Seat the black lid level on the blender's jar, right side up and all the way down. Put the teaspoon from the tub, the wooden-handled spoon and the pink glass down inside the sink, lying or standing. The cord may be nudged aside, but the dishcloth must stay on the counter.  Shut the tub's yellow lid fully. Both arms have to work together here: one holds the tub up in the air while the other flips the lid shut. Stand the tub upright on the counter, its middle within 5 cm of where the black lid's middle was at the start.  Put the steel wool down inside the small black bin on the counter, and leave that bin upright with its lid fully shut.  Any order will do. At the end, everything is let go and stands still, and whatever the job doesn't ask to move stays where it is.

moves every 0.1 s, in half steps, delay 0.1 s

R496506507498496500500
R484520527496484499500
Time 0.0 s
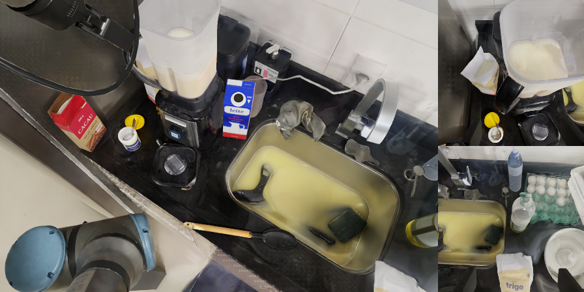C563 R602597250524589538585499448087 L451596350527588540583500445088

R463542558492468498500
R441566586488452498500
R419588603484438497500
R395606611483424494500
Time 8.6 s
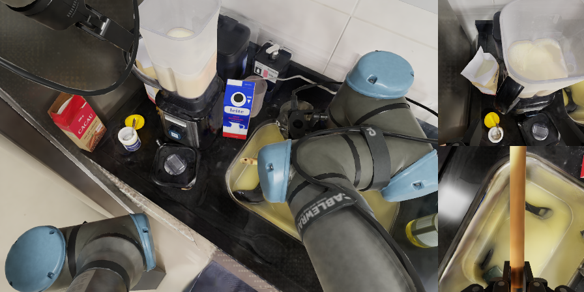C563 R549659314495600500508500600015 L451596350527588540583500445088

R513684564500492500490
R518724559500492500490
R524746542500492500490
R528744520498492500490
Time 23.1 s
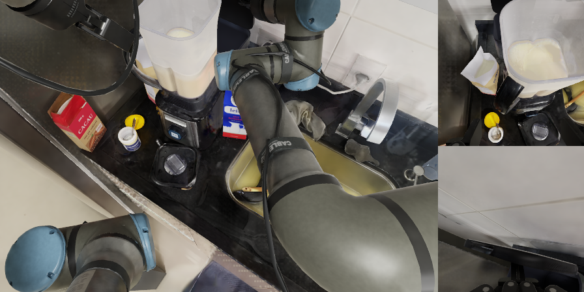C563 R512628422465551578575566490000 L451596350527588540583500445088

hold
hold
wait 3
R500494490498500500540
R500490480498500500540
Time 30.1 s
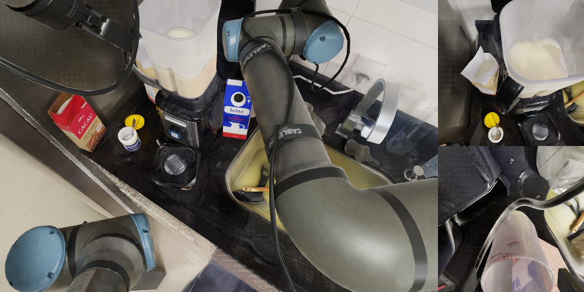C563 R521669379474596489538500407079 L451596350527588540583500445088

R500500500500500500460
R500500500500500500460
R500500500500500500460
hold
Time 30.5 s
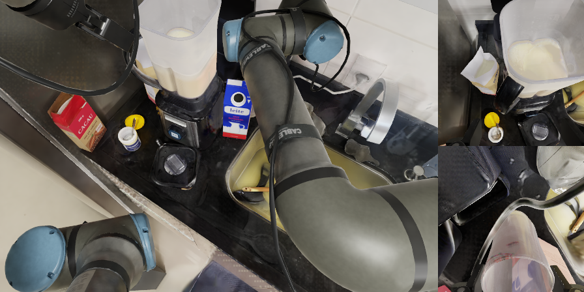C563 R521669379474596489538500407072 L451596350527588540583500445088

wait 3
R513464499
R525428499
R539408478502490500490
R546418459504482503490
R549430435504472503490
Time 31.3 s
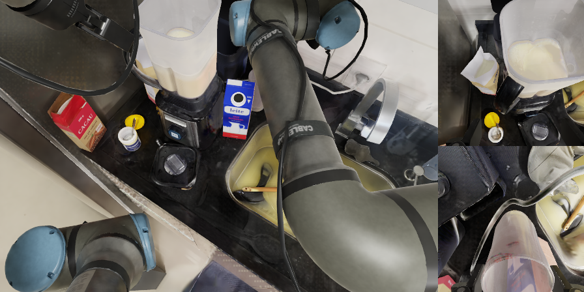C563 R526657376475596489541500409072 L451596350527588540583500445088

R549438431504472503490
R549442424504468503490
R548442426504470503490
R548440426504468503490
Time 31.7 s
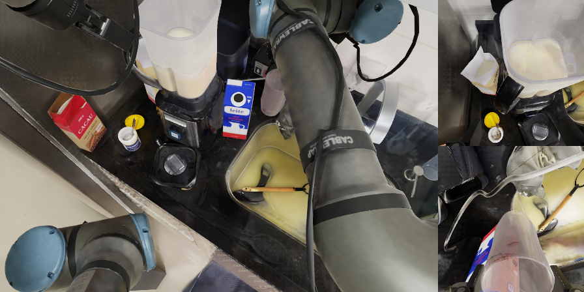C563 R534646363475596486557503418072 L451596350527588540583500445088

R548440426504470503490
R532462454502480502490
R514484481500492500490
hold
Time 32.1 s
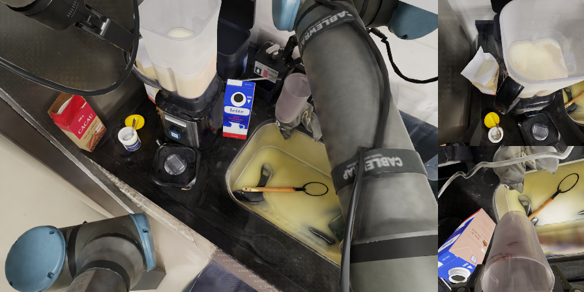C563 R541637352476596484569505428072 L451596350527588540583500445088

hold
hold
hold
R500510498500498500490
R501532494502490500490
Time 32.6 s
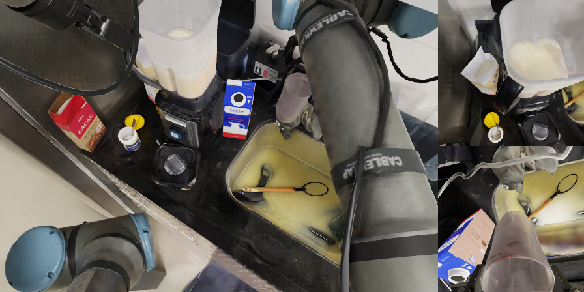C563 R542637352476596483569505428072 L451596350527588540583500445088

R505562485502476498490
R508588473505464495490
R513612460506454493490
R515630446506446493490
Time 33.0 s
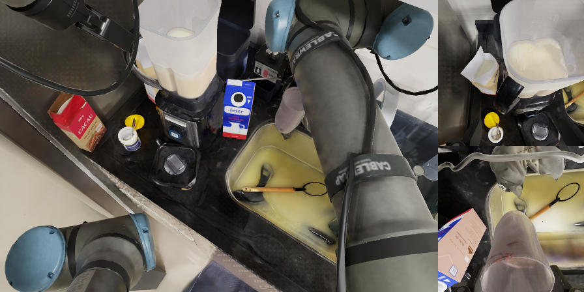C563 R543649349481596482580505440072 L451596350527588540583500445088

R521642431503440495490
R524646415501436494490
R527646401501432496490
R529638392499432496490
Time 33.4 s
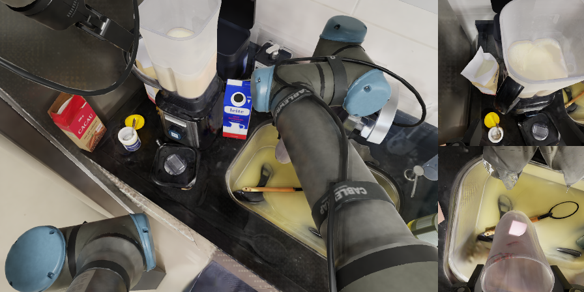C563 R547676336492597478597502475072 L451596350527588540583500445088

R533626384498434498490
R533608384496440497490
R531590392494446499490
R528572406495456497490
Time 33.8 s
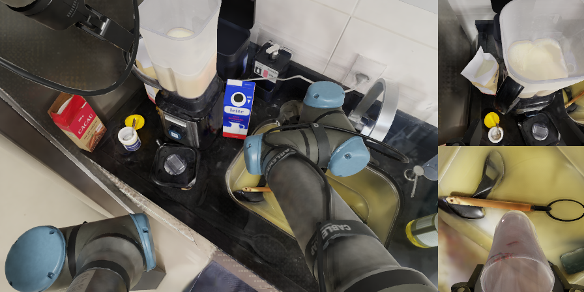C563 R553701312505597475598500520072 L451596350527588540583500445088

R524552427496466499490
R514530454498480500490
R506510481500490500490
R501500496
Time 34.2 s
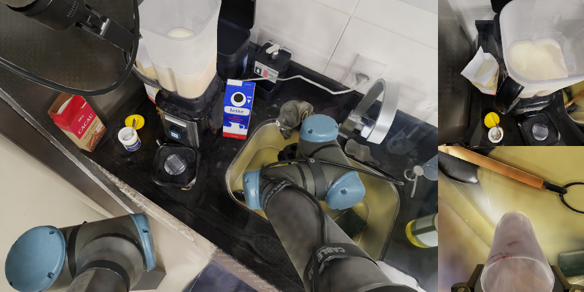C563 R557709302510596474594500535072 L451596350527588540583500445088

hold
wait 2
R500500500
R500504500
R500504500
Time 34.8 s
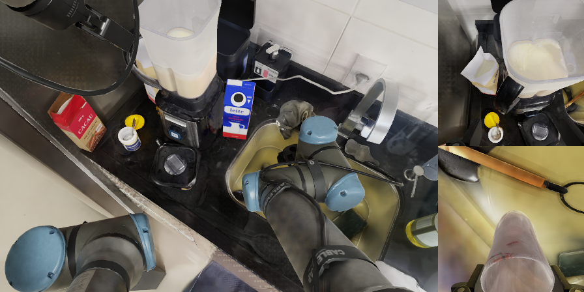C563 R557708302510596474593500536072 L451596350527588540583500445088

R500506498
R500506498
R500506498
R500506498
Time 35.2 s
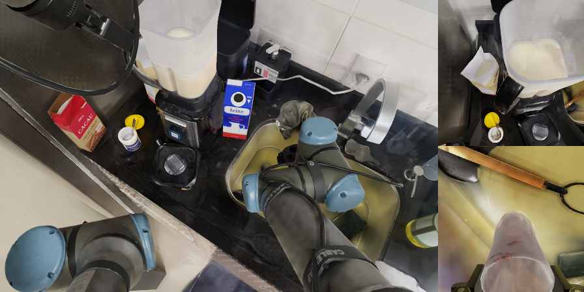C563 R557709302510596475593500536072 L451596350527588540583500445088

R500508500
R500506498
R500506498
R500500500
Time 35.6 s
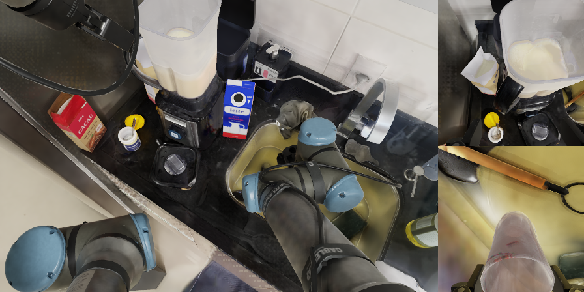C563 R557710302510596474593500536072 L451596350527588540583500445088

hold
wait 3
R500500500500500500515
R500500500500500500515
R500500500500500500515
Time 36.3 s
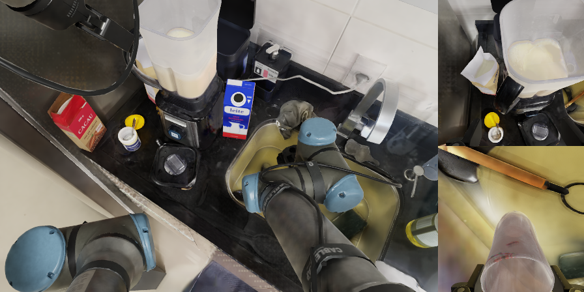C563 R557710302510596474593500536073 L451596350527588540583500445088

R500500500500500500513
hold
hold
hold
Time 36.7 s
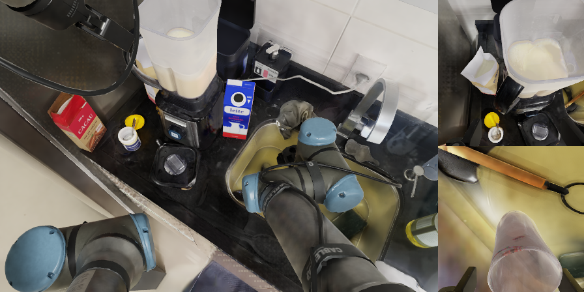C563 R557710302510596474593500536087 L451596350527588540583500445088

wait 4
R496462509504500503500
R494424519509498506500
R497428516519496514500
R505460505526492522500
R509486496531492527500
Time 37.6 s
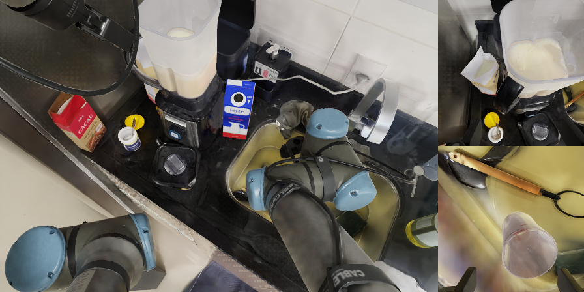C563 R556700304505598482593502538087 L451596350527588540583500445088

R509486498533492527500
R509488496533492525500
R509488496532492525500
R509486496532492525500
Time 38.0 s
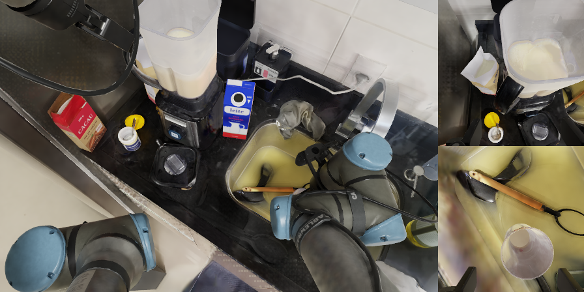C563 R557698304488599502589509544087 L451596350527588540583500445088

R509486496532492525500
R509486496532492525500
R508488493532492525500
R508488493531492527500
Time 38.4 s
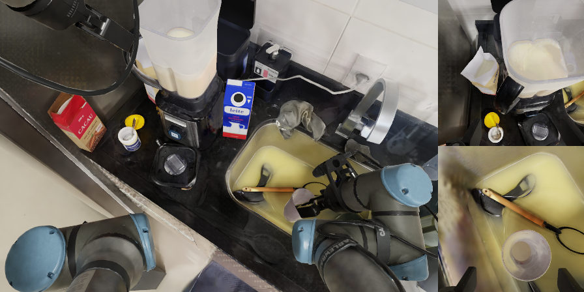C563 R558695303470592523584514552087 L451596350527588540583500445088

R508490493532492525500
R509488494532492525500
R509488494532492525500
R507494495519496516500
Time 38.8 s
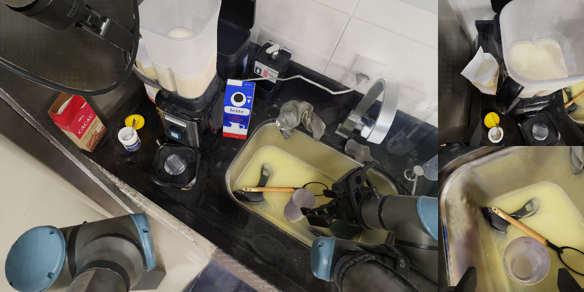C563 R559693303456581537579516559087 L451596350527588540583500445088

R503500496507498508500
hold
hold
hold
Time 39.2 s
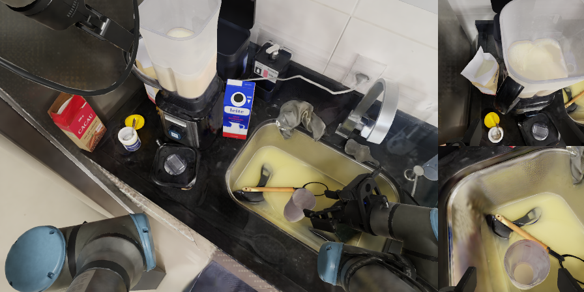C563 R560693302451577541577517561087 L451596350527588540583500445088

hold
R514500513501500496500
R544504544501500488500
R587506584499496477500
R624504612494494468500
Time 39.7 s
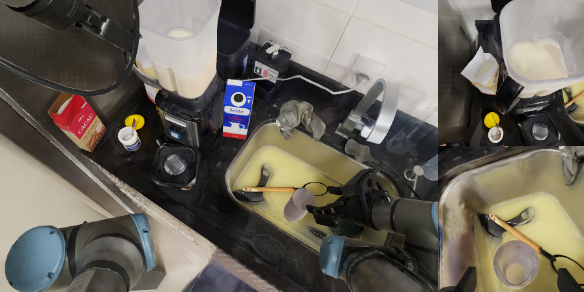C563 R567693309456580541578512562087 L451596350527588540583500445088

R648496621493490464500
R658486613491488463500
R650478593489488465500
R625476567490490471500
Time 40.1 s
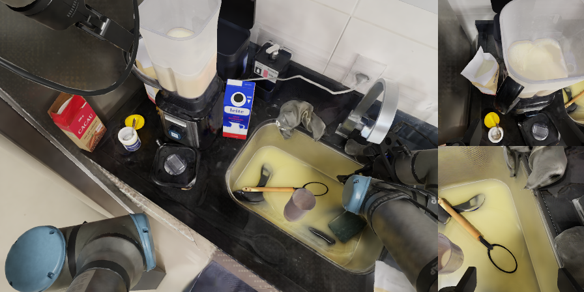C563 R591692328471589535575499566087 L451596350527588540583500445088

R580482539494494482500
R537492516497496493500
R508500502
hold
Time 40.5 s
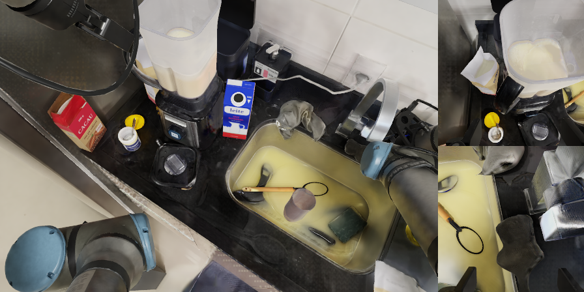C563 R605689336479593530572494569087 L451596350527588540583500445088

hold
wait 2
R499514504
R495542513500498498500
R492552517
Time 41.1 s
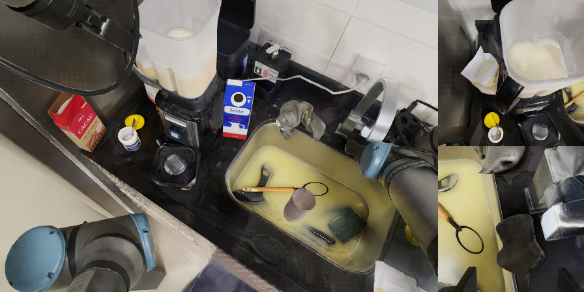C563 R605692336479593530572493569087 L451596350527588540583500445088

R493534513
R497510505
hold
hold
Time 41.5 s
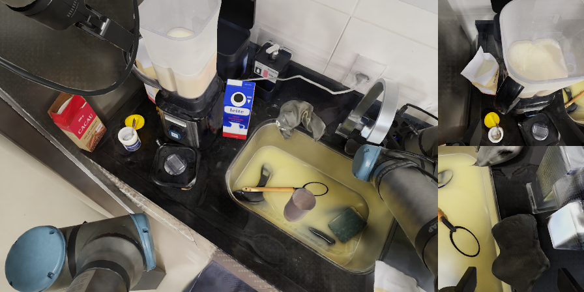C563 R604696338480593530571493570087 L451596350527588540583500445088

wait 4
R500500500500498500460
R500500500500498500460
R500500498500500500460
R500500498500500500460
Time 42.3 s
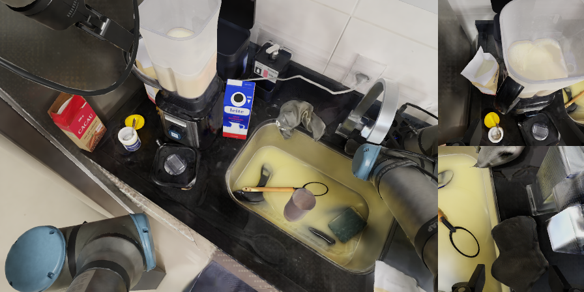C563 R604696338479593530571493570055 L451596350527588540583500445088

R500500498500500500460
R500498500500500500460
R500498500500500500465
R500498500500500500464
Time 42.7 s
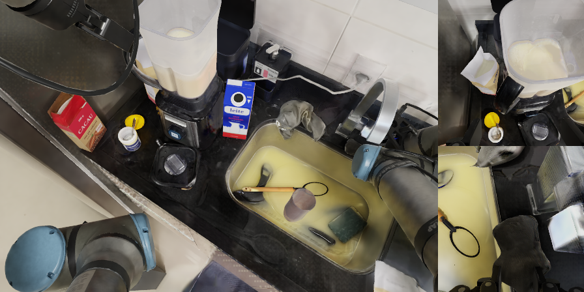C563 R604696338479593530571493570035 L451596350527588540583500445088

R500498500500500500464
hold
hold
hold
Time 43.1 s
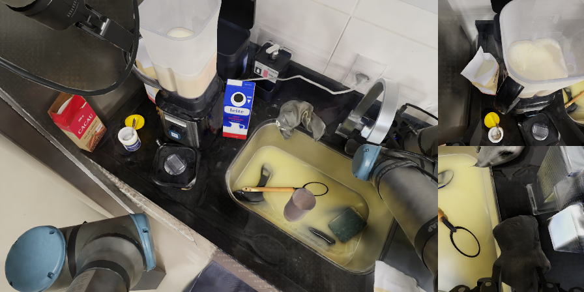C563 R604696338479593530571493570035 L451596350527588540583500445088

hold
R499484485
R496468469
R497454444498500498490
R502450433497498495490
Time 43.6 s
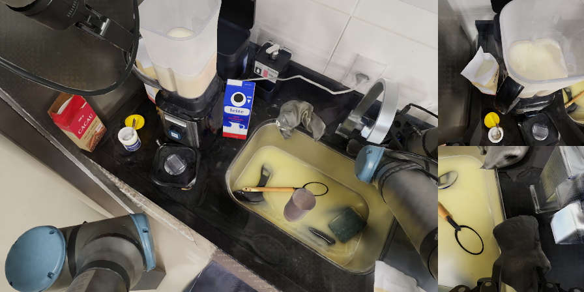C563 R604692334480593530571493570035 L451596350527588540583500445088

R511444419496498491490
R514442413496498489490
R516442407497498487490
R516442407495498487490
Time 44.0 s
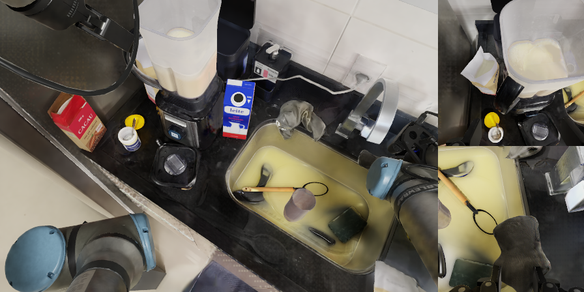C563 R606680318485595528569490571035 L451596350527588540583500445088

R510464441496498491490
R505486475
R500504498
R500504498
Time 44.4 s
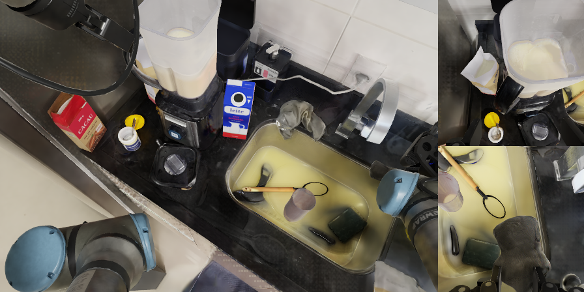C563 R607675310489596526568488572035 L451596350527588540583500445088

R500504498
R500504498
hold
hold
hold
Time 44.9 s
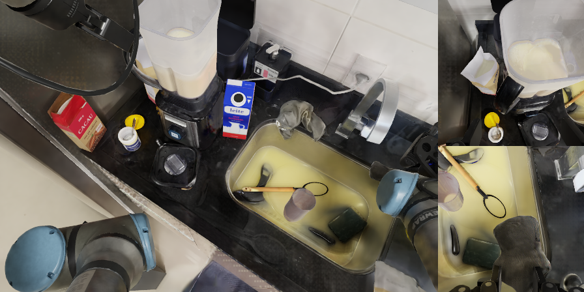C563 R607675310489596526568488572035 L451596350527588540583500445088

hold
R489492504504502501490
R460468508512504501490
R416434513524508501490
R375402512534512503490
R345382500543514509490
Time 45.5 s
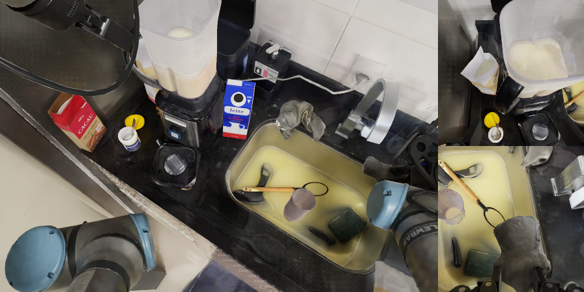C563 R597668312490593535571482568035 L451596350527588540583500445088

R328372480548514516490
R323372458552512525490
R331382440549510531490
R350396425544506536490
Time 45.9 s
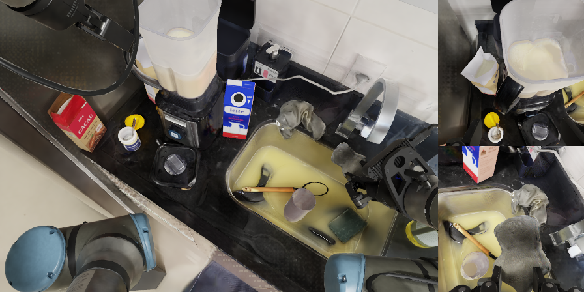C563 R563643305482573566580472553035 L451596350527588540583500445088

R379416423536502534490
R410438432528500531490
R444462454518498520490
R476482479509498508490
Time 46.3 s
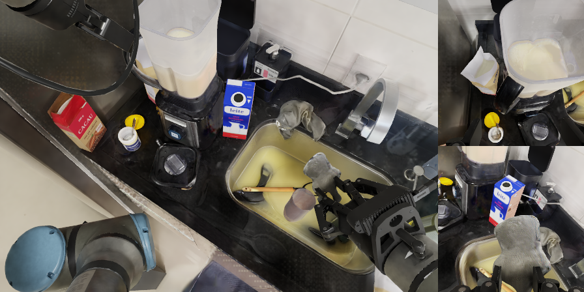C563 R546632294472556578585478547035 L451596350527588540583500445088

R495494495
hold
hold
hold
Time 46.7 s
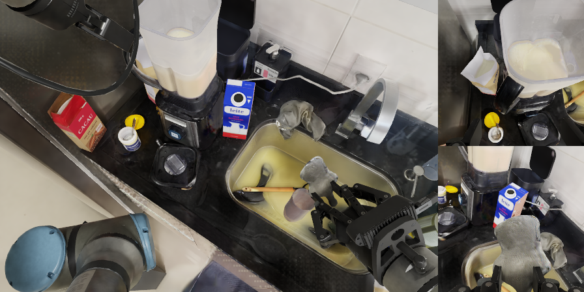C563 R544631292470554579585478548034 L451596350527588540583500445088

L510506484498500498500
L533522442495502493500
L565546385491506484500
L589568339487508477500
L600586317483510472500
